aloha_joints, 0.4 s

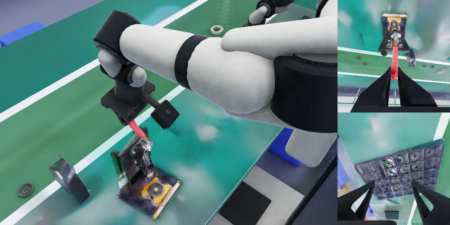R joints -55 73 -75 -140 -6 58 -59, 299 -185 145, -3 0 -100, 100 -2 -3, 89. L joints -67 99 -61 -114 -56 -62 -31, 315 379 272, 18 4 -98, -16 99 1, 15. Camera -41 650 762, 44 -52 -73, -76 -65 0
[-1.173, 1.728, -1.073, -1.990, -0.972, -1.080, -0.544, 0.17, -0.954, 1.266, -1.306, -2.449, -0.097, 1.010, -1.021, 0.99]

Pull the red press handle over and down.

[-1.264, 1.936, -1.201, -2.191, -1.088, -0.993, -0.424, 0.13, -0.951, 1.270, -1.304, -2.444, -0.097, 1.001, -1.021, 0.99]
